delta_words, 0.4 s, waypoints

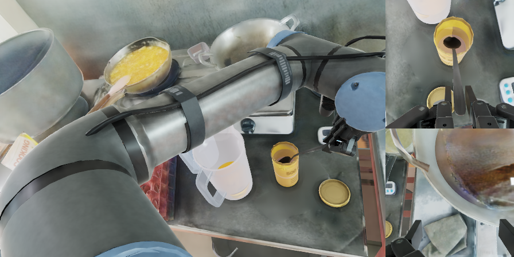R 444 360 279, 12 88 46, 97 -2 -22, 88. L 136 585 368, -39 91 15, 35 0 94, 18. Camera 778, -24 74 63, 95 31 0

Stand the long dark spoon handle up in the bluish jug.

L right 1 up 9 tipaway 0 close 18
